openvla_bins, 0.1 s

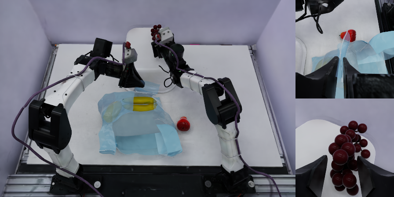R 51 -267 1057, -39 -80 45, 90 -43 3, 52. L -23 -60 877, 96 21 21, -2 74 -67, 6. Camera 974, -1 -51 -86

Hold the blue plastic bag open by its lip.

132 130 115 127 127 126 142 128 128 128 128 128 128 0
